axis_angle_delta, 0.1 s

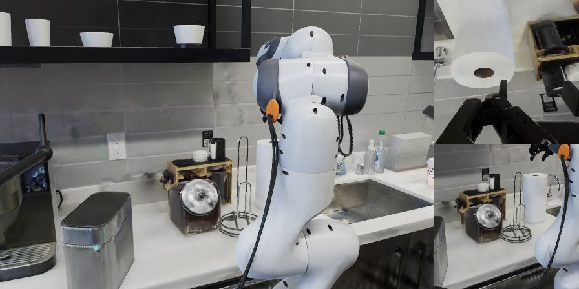R 590 -251 391, 55 7 -83, 0 100 9, 62. Camera -591 382 617, 92 -32 -23, -33 -94 0

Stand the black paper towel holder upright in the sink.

position: -7.5 9.5 0.7; rotation: -0.20 -0.27 0.94 15.4; gripper: 6.2
